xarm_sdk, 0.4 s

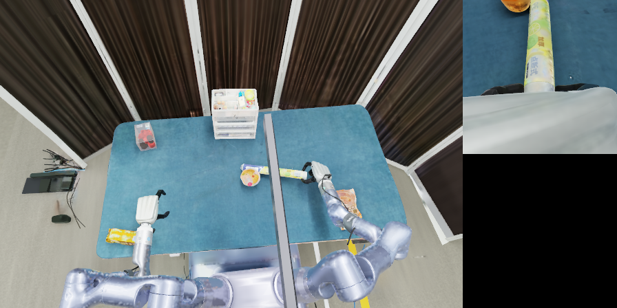R 451 -300 66, 21 65 -73, 95 -30 0, 36, tips -3 93 116, -15 124 138, -22 84 85, -38 77 76, -54 79 68. L 341 307 172, 39 -50 -77, 91 10 39, 65, tips -5 82 128, 7 134 143, 19 82 84, 32 76 70, 49 80 63. Camera -8 56 1256, 45 -3 -89, -9 -100 -1
right.set_servo_cartesian([451.4, -300.3, 66.1, 179.8, -42.9, 72.5])
right.set_gripper_position(291)
right.move_thumb(-3.0, 92.5, 115.8)
right.move_index(-15.0, 123.6, 138.4)
right.move_middle(-22.3, 84.5, 85.2)
right.move_ring(-37.8, 77.5, 76.4)
right.move_little(-54.4, 79.1, 67.9)
left.set_servo_cartesian([341.5, 307.3, 171.7, 153.2, 30.0, 82.1])
left.set_gripper_position(536)
left.move_thumb(-5.1, 82.0, 128.4)
left.move_index(6.9, 134.0, 143.1)
left.move_middle(18.6, 81.8, 83.8)
left.move_ring(31.6, 76.3, 69.8)
left.move_little(48.9, 80.4, 62.9)

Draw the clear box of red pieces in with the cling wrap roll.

right.set_servo_cartesian([414.6, -280.6, 64.1, 180.0, -42.8, 79.3])
right.set_gripper_position(0)
right.move_thumb(-3.0, 92.4, 116.0)
right.move_index(-15.0, 123.3, 138.3)
left.set_servo_cartesian([356.9, 245.2, 152.3, 158.4, 35.9, 83.7])
left.set_gripper_position(533)
